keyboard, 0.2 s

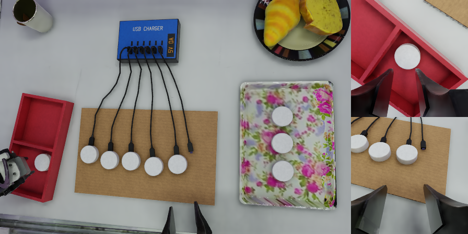R -107 649 -149, -22 18 96, 97 -2 22, 59. L -522 631 -52, 39 85 35, 47 14 -87, 34. Camera 705, -19 98 11, 98 19 0

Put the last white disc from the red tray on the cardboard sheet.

R> x1
